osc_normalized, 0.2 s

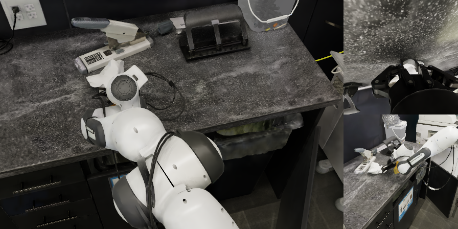R 856 -84 22, 62 -15 -77, 43 89 17, 37. Camera -7 204 1036, 53 -31 -79, -51 -86 0

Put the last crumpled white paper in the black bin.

[0.003, -0.001, 0.000, 0.005, 0.000, -0.001, 0.99]
